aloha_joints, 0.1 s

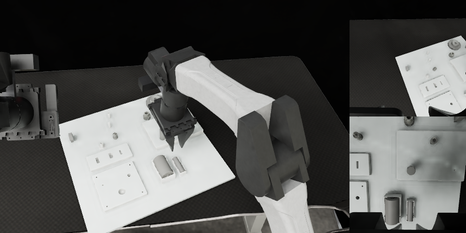R joints 29 127 119 -69 0 6, 383 -36 91, 18 9 -98, 39 -92 -1, 23. L joints 1 73 71 -41 1 1, 341 255 213, 74 0 -68, 0 -100 0, 74. Camera -114 1 711, 69 -4 -72, -6 -100 0
[0.016, 1.278, 1.245, -0.709, 0.010, 0.018, 1.00, 0.504, 2.223, 2.072, -1.212, 0.005, 0.102, 0.32]

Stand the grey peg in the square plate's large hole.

[0.016, 1.278, 1.245, -0.709, 0.010, 0.018, 1.00, 0.506, 2.231, 2.077, -1.212, 0.005, 0.098, 0.31]
